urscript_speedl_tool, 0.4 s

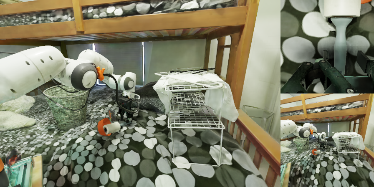R -131 487 924, -17 96 -24, -76 2 65, 56. Camera 533, -1 30 96, 100 4 0

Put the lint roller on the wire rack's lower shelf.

speedl(in_tool([-0.006, 0.000, 0.026, 0.00, 0.02, 0.00]), a=5)
rq_move(107)
